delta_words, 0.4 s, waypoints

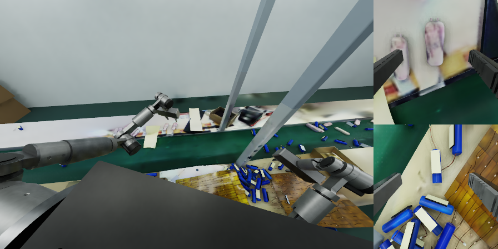R 548 604 254, 28 89 36, 62 12 -77, 69. L -121 597 632, 11 93 36, 96 0 -29, 69. Base. Head 14 46. Camera 716, 0 72 70, 100 0 0

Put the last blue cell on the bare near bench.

R left 2 up 7 near 3 tipaway 0 open 1 L right 0 tipaway 0 open 1 B500500500 E500499
